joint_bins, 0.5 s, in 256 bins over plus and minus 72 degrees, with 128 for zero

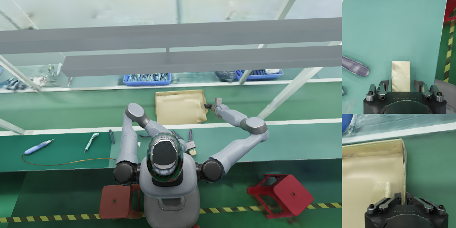R joints -147 -35 77 80 119 -7 2, 641 -335 15, 62 24 -74, 10 -97 -23, 10. L joints 150 89 -92 -119 -126 28 -49, 197 -163 22, 8 -32 -94, -97 -25 0, 56. Camera -116 -27 1304, 46 0 -89, -3 -100 -2

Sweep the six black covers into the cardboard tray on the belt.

128 128 128 128 128 128 128 0 128 128 128 128 128 128 128 3
